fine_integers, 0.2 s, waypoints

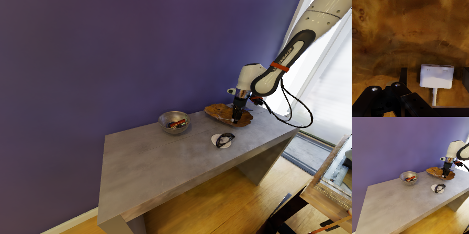R 499 109 25, -1 2 -100, -70 72 2, 65. Camera 144 772 458, 73 -42 -54, -51 -86 -1
49921,10940,2506,11766,-29089,-281,6548

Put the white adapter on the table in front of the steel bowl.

50341,10730,2488,11683,-29118,-53,6551
